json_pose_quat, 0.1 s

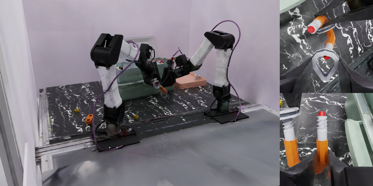R 278 -65 101, -1 98 -20, 100 2 5, 17. L 222 -12 145, 45 -64 -63, -46 -77 45, 42. Camera -919 553 583, 86 -35 -37, -38 -93 0
{"right": {"position": [0.278, -0.065, 0.101], "rotation": [0.437, -0.530, -0.563, -0.459], "gripper": 0.017}, "left": {"position": [0.222, -0.012, 0.145], "rotation": [0.305, 0.888, -0.155, 0.307], "gripper": 0.042}}

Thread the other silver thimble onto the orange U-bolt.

{"right": {"position": [0.267, -0.058, 0.118], "rotation": [0.463, -0.493, -0.576, -0.460], "gripper": 0.000}, "left": {"position": [0.224, -0.016, 0.141], "rotation": [0.306, 0.888, -0.153, 0.306], "gripper": 0.000}}
